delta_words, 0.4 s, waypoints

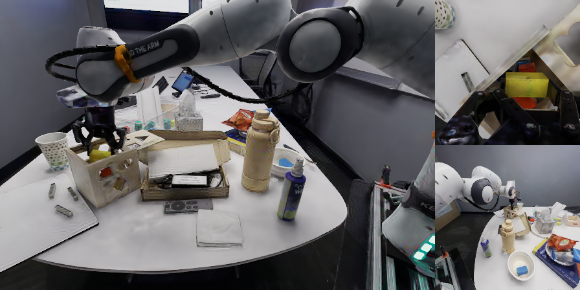R -336 332 568, -18 98 4, 98 17 11, 58. Camera 443, 2 45 89, 100 -5 0

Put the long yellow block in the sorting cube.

R right 2 down 1 near 3 tipnear 1 close 40
